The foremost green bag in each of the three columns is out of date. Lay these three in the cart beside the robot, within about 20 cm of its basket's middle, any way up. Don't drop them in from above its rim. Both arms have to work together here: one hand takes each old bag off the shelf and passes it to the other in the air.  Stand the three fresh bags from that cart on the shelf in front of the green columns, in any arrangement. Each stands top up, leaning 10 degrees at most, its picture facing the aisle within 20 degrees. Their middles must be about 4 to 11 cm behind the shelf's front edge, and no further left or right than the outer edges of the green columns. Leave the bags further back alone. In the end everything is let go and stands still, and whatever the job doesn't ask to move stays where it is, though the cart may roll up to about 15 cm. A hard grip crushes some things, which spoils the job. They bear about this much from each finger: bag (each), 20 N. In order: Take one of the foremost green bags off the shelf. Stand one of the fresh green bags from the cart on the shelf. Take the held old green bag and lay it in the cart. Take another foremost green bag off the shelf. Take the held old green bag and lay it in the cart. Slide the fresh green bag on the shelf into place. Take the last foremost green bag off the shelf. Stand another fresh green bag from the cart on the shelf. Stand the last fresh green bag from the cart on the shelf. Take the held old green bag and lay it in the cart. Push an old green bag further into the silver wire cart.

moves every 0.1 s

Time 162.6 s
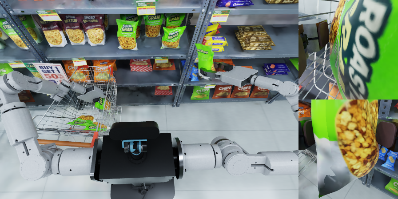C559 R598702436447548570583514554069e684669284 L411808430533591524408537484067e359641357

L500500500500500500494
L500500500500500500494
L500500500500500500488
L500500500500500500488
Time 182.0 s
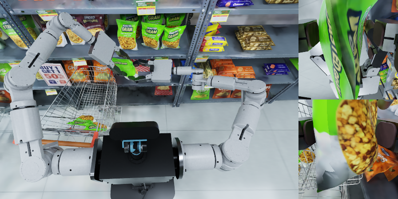C559 R471718440404521516514488598068e639672373 L465710440553584509526474593079e376629354

L501501500500500500487
L501502501500499500487
L500502501500499500493e506497497
L501501500500500500487e507497498
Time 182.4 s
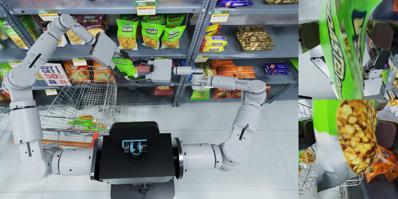C559 R471718440403521516514488598068e639672373 L465712439553584509526474593055e376628353

L499502501500500501487
L500501500500500500493
L501501501500499500493
L501502501499499500493
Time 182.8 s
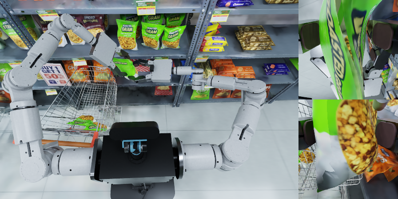C559 R471718440404521516514488598068e639672373 L466712440553585509527474593055e377628353

hold
hold
hold
hold
hold
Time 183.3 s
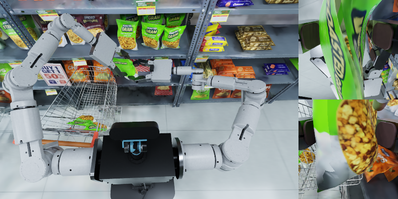C559 R471718440404521516514488598068e640672372 L465712440553585509526474593055e377628353

R504499499500500500540
R509499498500500500540
R510498497500500500521
R511498498e501484495
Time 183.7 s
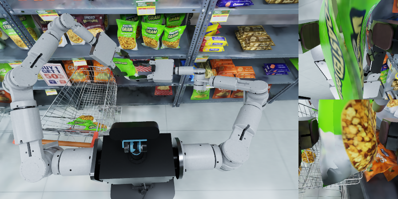C559 R474717439403521516514488598101e642670371 L466712440553584509525474593054e377628353

R511497499e500482495
R511498499
R525495495
R540491492 Le504496497
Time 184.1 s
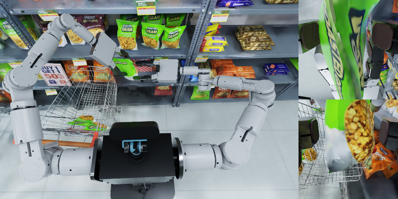C559 R483715437403521516513487598101e646664366 L465712440553584509525474593053e378628353

R546490493 Le505496496
R546490493e521484474
R547490493e520486473 L476493494501491507490
R546490493 L451485490502482515490
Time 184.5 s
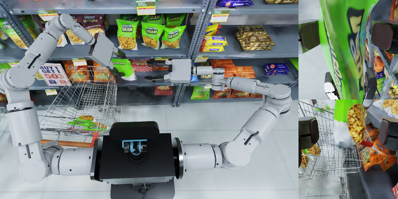C559 R502710433403521515513488598101e655659356 L458711439545588514518476596053e379622347

R527495497 L443478489503481517490
R508499501 L443480489503481517490
L442483490503483515490
L441486491502486513490
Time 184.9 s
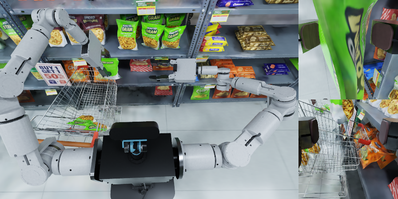C559 R507709434403520516514487598101e658658353 L434704434517595525497475597052e383609330

L440494493501491509490
L440500495501496505490
L439506496499500501490
L440509498499504498490e461502491
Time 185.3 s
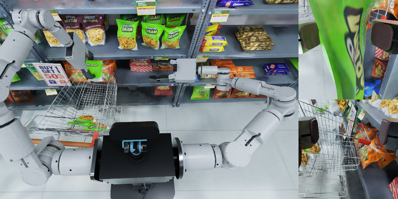C559 R507709434403520516514487598101e658658353 L408705430509596525497475597051e374607323

L441517498499505496490
L443523497498505495490
L456536497498504496490
L470547497499502497490
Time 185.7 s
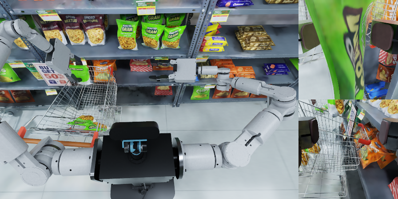C559 R507709434403520516514487598101e658658353 L386717429515596524504475597051e356611321

L484553495
L493556494
L496558494
L496558494
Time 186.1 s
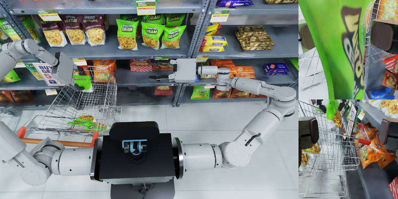C559 R507709434403520516514487598101e658658353 L384740429516596524504475597050e349616323

L495558493
L495558493
L495559493
L494560493
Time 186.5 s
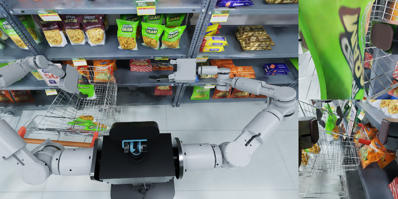C559 R507709434403520516514487598101e658658353 L384765428517595525504474597049e345622330

L494560492
L493560492
L493555493
L493549493
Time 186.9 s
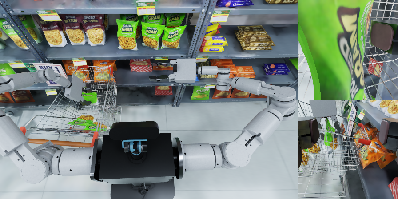C559 R507709434403520516514487598101e658658353 L383788427517596524504475597049e342631339

L493539494
L494531494
L494527495
L493527495
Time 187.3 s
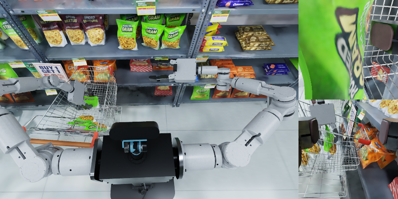C559 R507709434403520516514487598101e658658353 L382800427517596524504475597048e341638344

L493515495499499500540
L493503495499499500540
L492499496499498501529e507493499
L492499495499498501510e508492499
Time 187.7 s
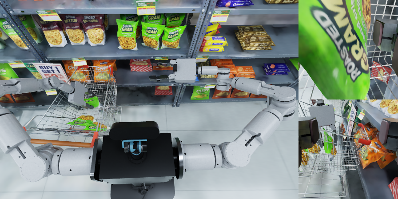C559 R507709434403520516514487598101e658658353 L383801426517596524504475597091e341638344

L492498496
L492498496
L492498496
L492498496
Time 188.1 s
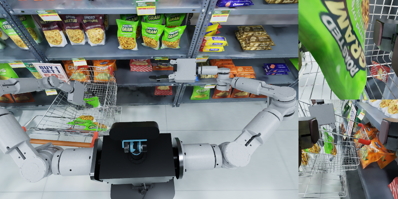C559 R507709434403520516514487598101e658658353 L382799426517595525504474597091e341637343

L492500497
L492502497
L493503497
L493503497
L493503497
